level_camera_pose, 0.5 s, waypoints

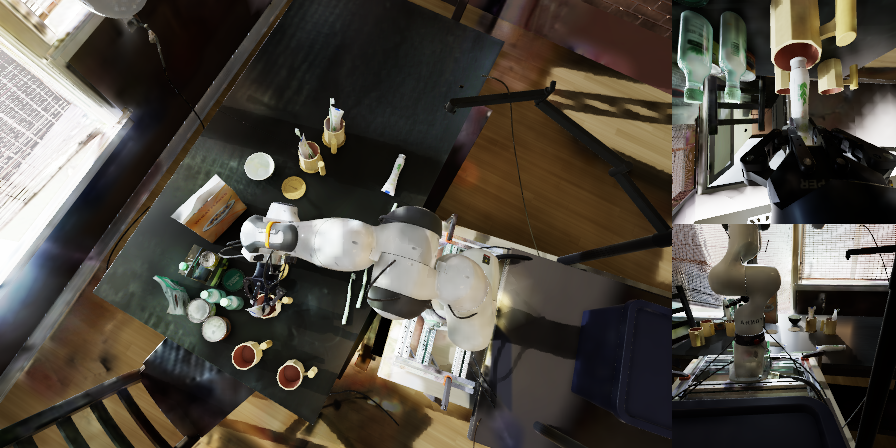R -241 1123 4, -27 42 -87, 95 -2 -31, 27. Camera 1337, 0 97 24, 100 0 0
R440781251473542413595498469027

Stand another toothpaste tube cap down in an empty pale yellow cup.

R438802250472542414595498468000
